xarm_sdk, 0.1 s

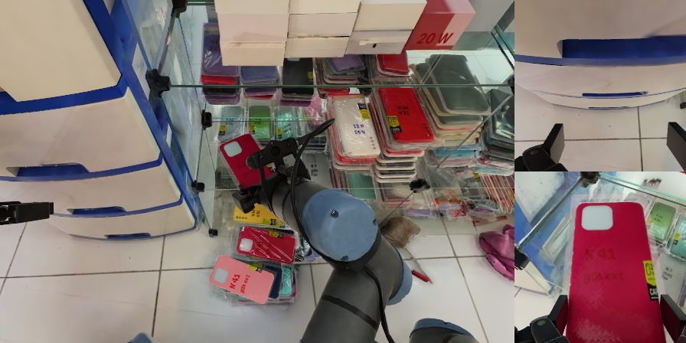R 452 -27 367, 60 30 -74, 46 -89 1, 80. L 368 393 426, 47 0 -88, 3 -100 2, 88. Camera 162 -19 916, 50 -1 -87, -1 -100 0
right.set_servo_cartesian([452.4, -27.3, 367.4, 179.5, -41.9, 27.5])
right.set_gripper_position(775)
left.set_servo_cartesian([367.9, 393.4, 426.0, 178.9, -27.8, 2.2])
left.set_gripper_position(850)

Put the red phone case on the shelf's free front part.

right.set_servo_cartesian([481.6, -13.9, 360.4, 180.1, -42.2, 17.4])
right.set_gripper_position(675)
